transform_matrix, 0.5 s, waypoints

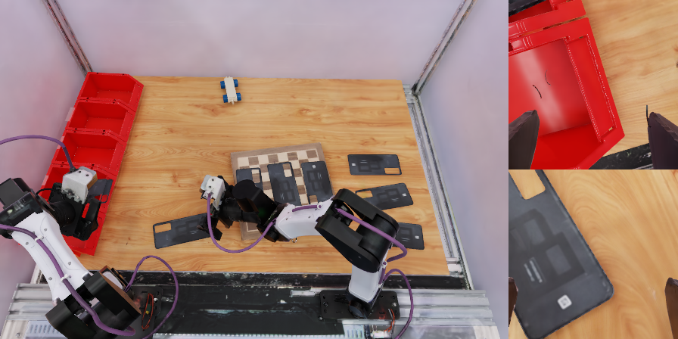R 227 101 66, 26 88 -39, 96 -27 1, 91. L 170 397 137, 55 -15 -82, -36 -93 -7, 65. Camera -157 -26 992, 49 0 -87, 2 -100 1
right matrix: 0.096 0.962 0.257 0.227 0.379 -0.274 0.884 0.101 0.920 0.013 -0.391 0.066; gripper: 0.091
left matrix: 0.754 -0.363 0.548 0.170 -0.339 -0.929 -0.148 0.397 0.563 -0.074 -0.823 0.137; gripper: 0.065

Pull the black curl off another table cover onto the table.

right matrix: 0.269 0.721 0.639 0.257 0.236 -0.692 0.682 0.055 0.934 -0.033 -0.356 0.091; gripper: 0.092
left matrix: 0.469 -0.719 0.513 0.170 -0.598 -0.686 -0.414 0.322 0.650 -0.112 -0.752 0.112; gripper: 0.092
